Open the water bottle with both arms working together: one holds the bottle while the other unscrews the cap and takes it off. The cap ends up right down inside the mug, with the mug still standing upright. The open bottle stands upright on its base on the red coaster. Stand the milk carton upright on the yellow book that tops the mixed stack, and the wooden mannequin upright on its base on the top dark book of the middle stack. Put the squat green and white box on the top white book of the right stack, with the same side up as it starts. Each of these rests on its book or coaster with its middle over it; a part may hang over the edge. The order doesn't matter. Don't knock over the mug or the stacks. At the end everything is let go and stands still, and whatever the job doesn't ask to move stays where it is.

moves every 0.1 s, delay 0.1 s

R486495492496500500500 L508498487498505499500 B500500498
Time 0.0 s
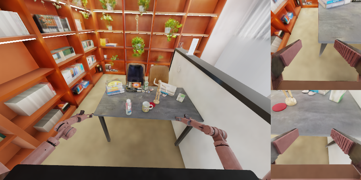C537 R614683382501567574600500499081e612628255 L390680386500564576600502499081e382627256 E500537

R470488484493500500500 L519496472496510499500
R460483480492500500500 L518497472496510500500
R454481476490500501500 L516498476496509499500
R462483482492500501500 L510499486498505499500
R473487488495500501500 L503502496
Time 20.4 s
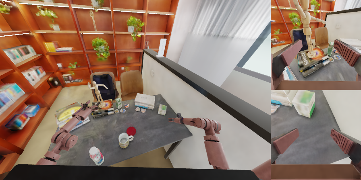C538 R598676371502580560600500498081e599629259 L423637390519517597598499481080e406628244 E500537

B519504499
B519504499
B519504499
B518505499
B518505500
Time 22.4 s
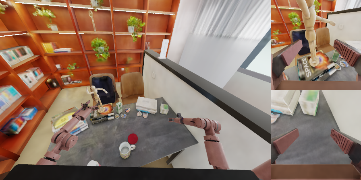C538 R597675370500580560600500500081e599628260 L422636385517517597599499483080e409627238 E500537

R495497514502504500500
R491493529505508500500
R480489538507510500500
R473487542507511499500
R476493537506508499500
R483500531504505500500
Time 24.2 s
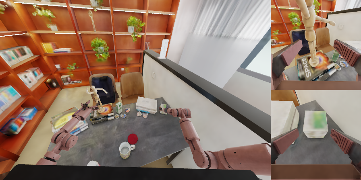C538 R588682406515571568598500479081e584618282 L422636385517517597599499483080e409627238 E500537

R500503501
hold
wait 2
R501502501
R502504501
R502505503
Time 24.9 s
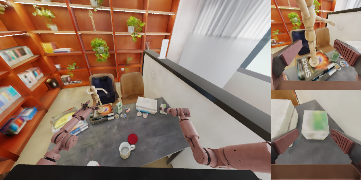C538 R588683406515571568598499479081e585617285 L422636385517517597599499483080e409627238 E500537

R502507506
R502507507
R501504503
R501503504
R501506506
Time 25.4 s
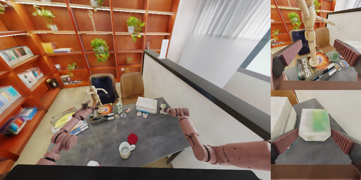C538 R589686409515571568598500479081e586616288 L422636385517517597599499483080e409627238 E500537

R502506506
R501504503
R501505503
R501506506
R502506507
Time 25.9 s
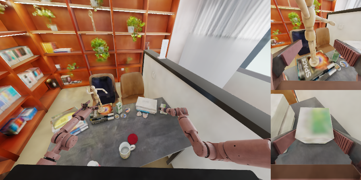C538 R590689412515571568598500479081e587615291 L422636385517517597599499483080e409627238 E500537

R501503504
hold
hold
hold
hold
R500500500501500500460
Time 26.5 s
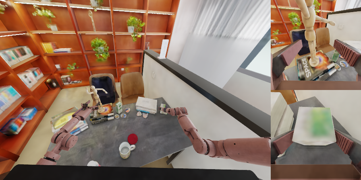C538 R590690413515571568598500479081e588614293 L422636385517517597599499483080e409627238 E500537

R500501500501500500460
R500501499500500500460
R500500500500500500460
R500501500500500500460
R500500500501500500460
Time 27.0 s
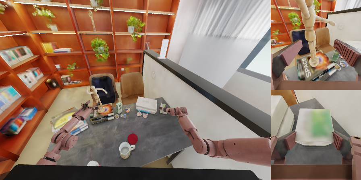C538 R590689414515571569598500479067e588614293 L422636385517517597599499483080e409627238 E500537

hold
hold
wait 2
R501484501
R502468501
R498458501500498500490
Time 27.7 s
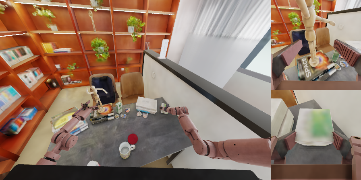C538 R592683413516571569598499478067e588614292 L422636385517517597599499483080e409627238 E500537

R493452503500497500490
R479458505500491500490
R465463508501485500490
R452475513500481500490
R442483517500477500490
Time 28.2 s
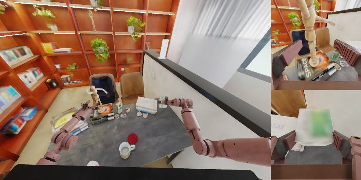C538 R576663417500571570600499501067e588612295 L422636385517517597599499483080e409627238 E500537

R447490515500477501490
R453495514500478501490
R470505510500485500490
R482512505500492500490
R493519502500497500490
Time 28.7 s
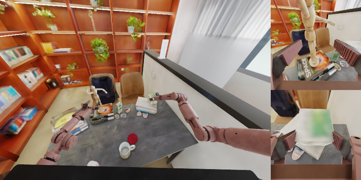C538 R554663423476571566594500534067e592606304 L422636385517517597599499483080e409627238 E500537

R499523500
R500514500
R500504500
hold
hold
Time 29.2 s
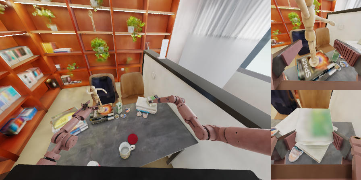C538 R554669423476571566594500535067e592605305 L422636385517517597599499483080e409627238 E500537

hold
R500501500
R500502500
R500503499
R500502500
R500503500
R500500500
R500500500
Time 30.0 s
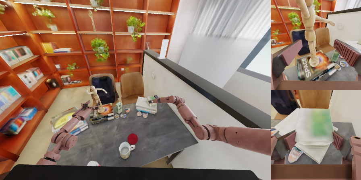C538 R553669423475571566594500535067e592605305 L422636385517517597599499483080e409627238 E500537

hold
hold
R500501500500500500515
R500501500500500500515
R500500500500500500513
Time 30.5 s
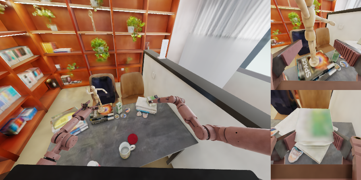C538 R553669423475571566594500535077e592605305 L422636385517517597599499483080e409627238 E500537

hold
hold
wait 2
R504489490 L510507503495503501500
R508478480 L520513506489506503500
R510473473 L529514505486511504500
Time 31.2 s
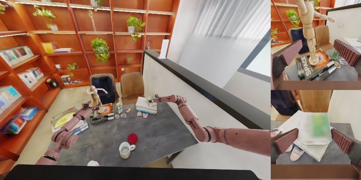C538 R555663419475571566594500535080e593608302 L425640386520527594598500479080e404628244 E500537

R512468469 L536516502483514505500
R509476476 L536517502483516507500
R506486483 L536516503483517507500
R504495490 L532516511485518509500
R501499498 L530515519487519509500
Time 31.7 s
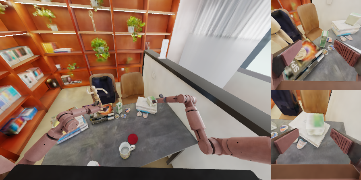C538 R559653408475571566594500535080e596615294 L444650387539556573589499454080e389626268 E500537

L523512521490516508500
L518510520493512507500
L513511516496506504500
L510510513
L505506506
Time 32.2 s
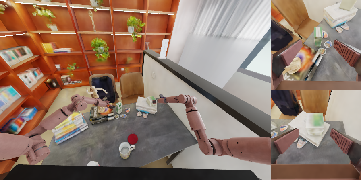C538 R560653408476571566594500535080e596616293 L455659396545571554577500436080e385615295 E500537

L501502500
hold
hold
L506509506500501500491
L512517512500500500491
L516523517500499500493
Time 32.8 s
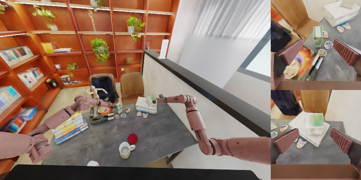C538 R559653408475571566594500535080e596616293 L458663399546571553576499435074e389614298 E500537

L520529520
L519527520
L518524519
L514518515
L509513511
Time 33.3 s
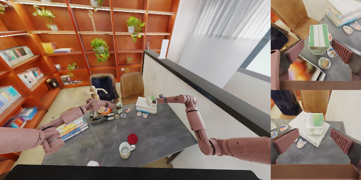C538 R559653408476571566594500535080e596616293 L466676408545571554577500436072e399610304 E500537

L505506506
L502501501
L500499500
hold
hold
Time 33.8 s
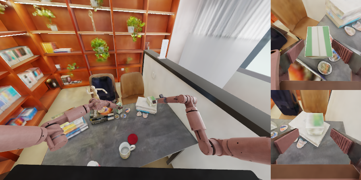C538 R559653408475571566594500535080e596616293 L468678410546571554576500436072e403608307 E500537

hold
L500501500500500500460
L500500500500500500460
L500500500500500500460
L500501500500500500460
